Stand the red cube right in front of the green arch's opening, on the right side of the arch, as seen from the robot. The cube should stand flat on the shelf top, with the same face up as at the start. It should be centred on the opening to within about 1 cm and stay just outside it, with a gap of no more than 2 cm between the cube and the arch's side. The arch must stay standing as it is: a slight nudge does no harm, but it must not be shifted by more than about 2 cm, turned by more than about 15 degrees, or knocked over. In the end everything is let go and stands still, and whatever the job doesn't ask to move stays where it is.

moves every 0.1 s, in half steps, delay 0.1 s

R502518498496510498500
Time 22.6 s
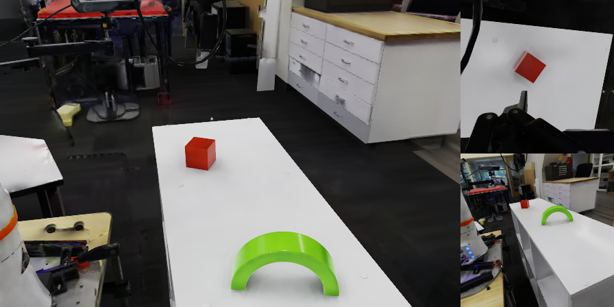C527 R482547436483598514471481594088e393469359

R501536494494520497500
R503562490489534493500
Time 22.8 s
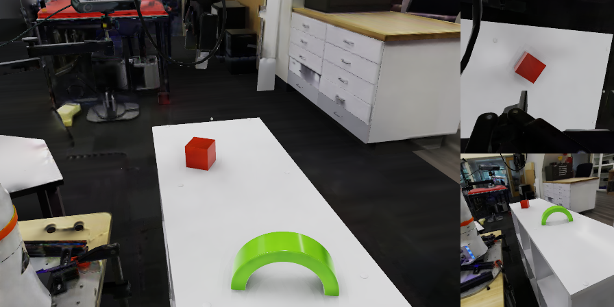C527 R482548436483598514473482595088e393469359

R505580485485544489500
R506590481483550488500
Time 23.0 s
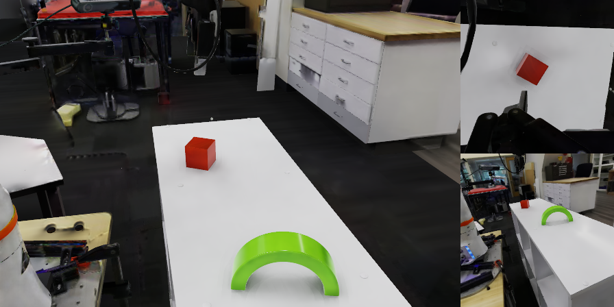C527 R482554436485598513482485597088e393469360

R506590479482552486500
R504562481487538487500
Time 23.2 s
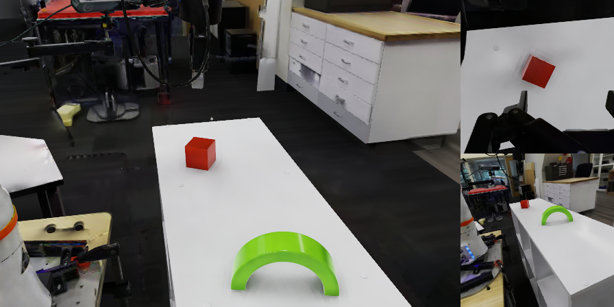C527 R482561435489599510494489599088e392469361

R504556483489536487500
R506548483489534489500
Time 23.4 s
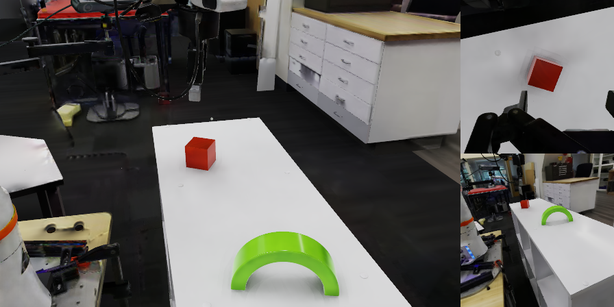C527 R482565435491599508502492600088e392469362

R508548483489534489500
R507534485491524491500
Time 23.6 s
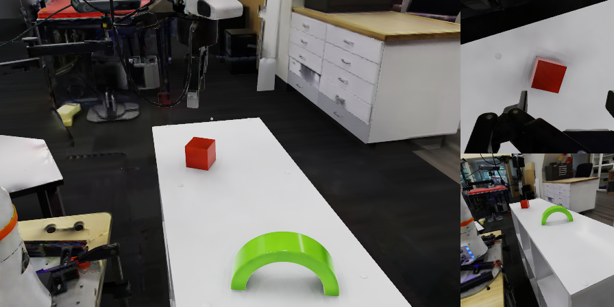C527 R482569434493600506510495599088e392469363

R507532489493522491500
R509528491493520491500
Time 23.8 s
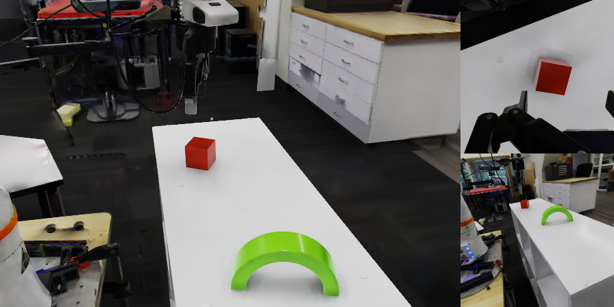C527 R482571433495600505515496599088e391469363

R509528491493518493500
R507526491493516493500
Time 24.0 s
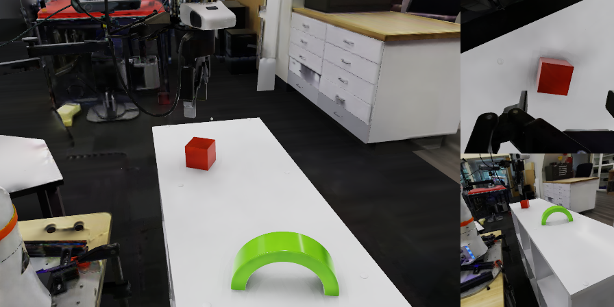C527 R482573433496600504519497598088e391469364

R509524493493516495500
R509524493495516494500
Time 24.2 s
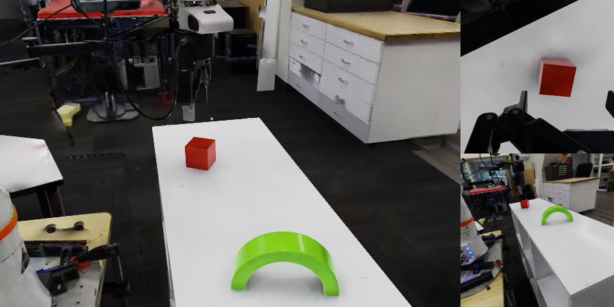C527 R482575433497600502522498598088e391469365

R510524495495516494500
R510522495495512494500
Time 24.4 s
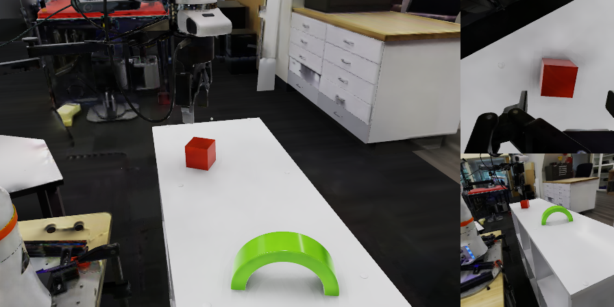C527 R482576433497600502525499597088e392469365

R508516495495510494500
R508510495497506494500
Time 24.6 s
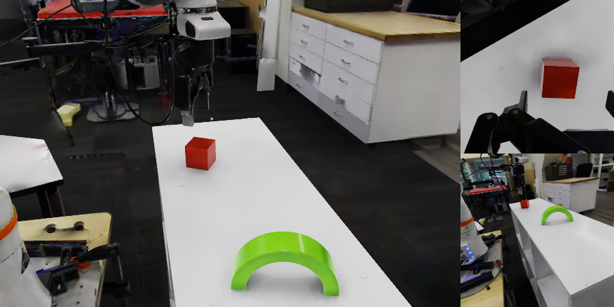C527 R482578433498600501527500596088e392469365

R508504495497504494500
R509502493497504494500
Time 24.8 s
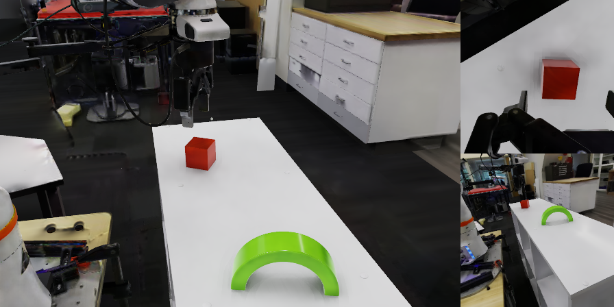C527 R482578433498600501528500596088e392469366

R507502493498504496500
R507502493
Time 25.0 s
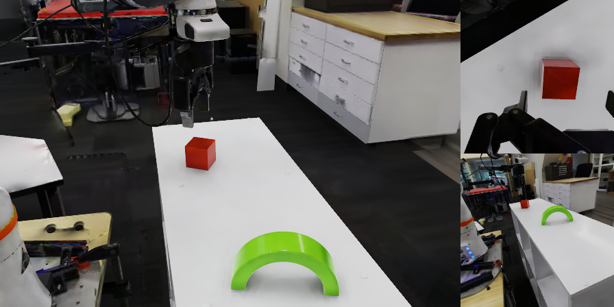C527 R482578433498600501528500596088e392469366

R506502495
R504502496
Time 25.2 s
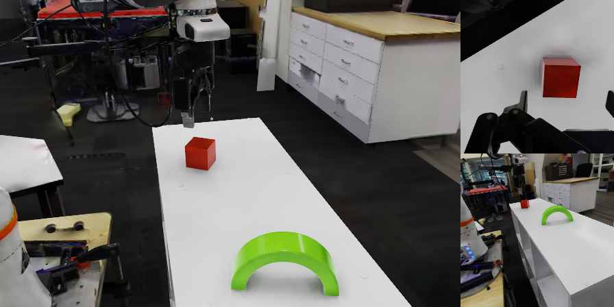C527 R483578432499600500529500596088e392469366

hold
hold
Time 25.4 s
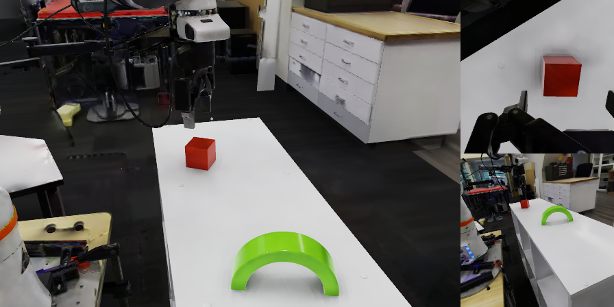C527 R483578432500600500529500596088e392469366

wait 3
R502528504
R505550506
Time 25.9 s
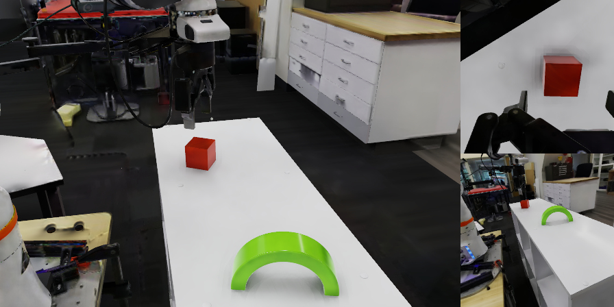C527 R483579432500600500529500596088e392469366

R503556506
R503562506
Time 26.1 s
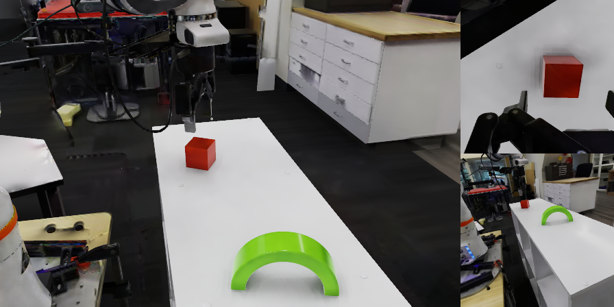C527 R483583432501600500529500596088e394469367

R503556506
R503552506
